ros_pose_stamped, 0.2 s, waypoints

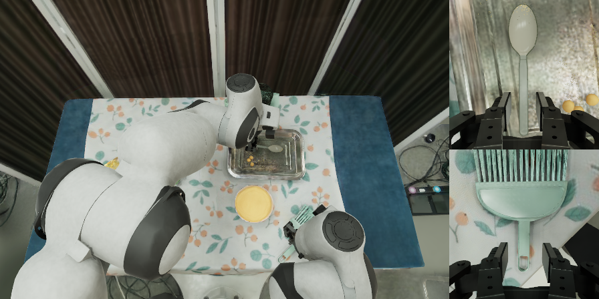R 316 -159 82, -1 0 -100, -63 -78 0, 34. L 634 1 27, -1 -19 -98, -100 1 1, 25. Camera 221 25 911, 39 7 -92, 17 -98 -1
right_pose: {position: {x: 0.3160, y: -0.1587, z: 0.0817}, orientation: {x: 0.943, y: -0.333, z: -0.003, w: 0.001}}
right_gripper: {position: 0.0340}
left_pose: {position: {x: 0.6336, y: 0.0007, z: 0.0272}, orientation: {x: 0.702, y: -0.706, z: 0.065, w: 0.069}}
left_gripper: {position: 0.0254}

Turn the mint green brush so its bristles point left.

right_pose: {position: {x: 0.3181, y: -0.1583, z: 0.0419}, orientation: {x: 0.943, y: -0.332, z: -0.001, w: -0.001}}
right_gripper: {position: 0.0338}
left_pose: {position: {x: 0.6334, y: 0.0009, z: 0.0349}, orientation: {x: 0.701, y: -0.707, z: 0.065, w: 0.069}}
left_gripper: {position: 0.0258}
